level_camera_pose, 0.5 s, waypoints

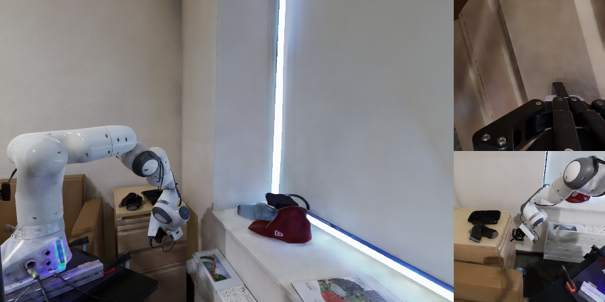R -398 682 1371, -59 63 51, -5 -66 75, 0. Camera 530, 0 13 99, 100 -3 0
R400671593441563551495434575000

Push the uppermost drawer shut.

R397672596442564550496436577000
